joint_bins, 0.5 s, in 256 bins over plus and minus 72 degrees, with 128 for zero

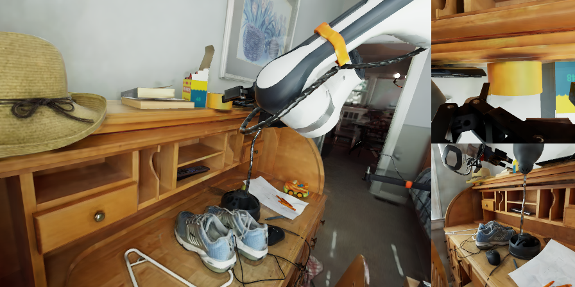R joints -11 4 14 -134 41 216 -28, 667 -128 629, 88 -35 -32, 38 93 1, 89. Camera 354 465 669, 50 -82 -27, -83 -54 11

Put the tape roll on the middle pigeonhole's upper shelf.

128 129 129 128 129 130 128 255
